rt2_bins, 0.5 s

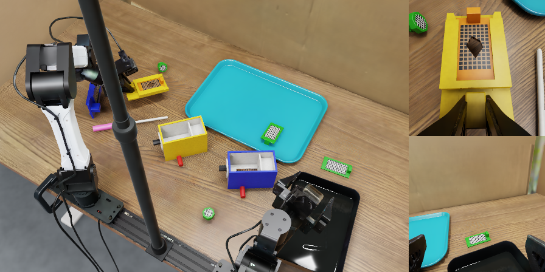R 243 -279 205, 98 -20 -2, -20 -98 -9, 90. L 359 368 75, 52 -40 -75, -62 -78 -1, 16. Camera -259 -285 1067, 48 29 -83, 51 -86 -1

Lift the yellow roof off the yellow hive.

0 128 128 128 128 128 128 0 123 124 111 124 133 128 255
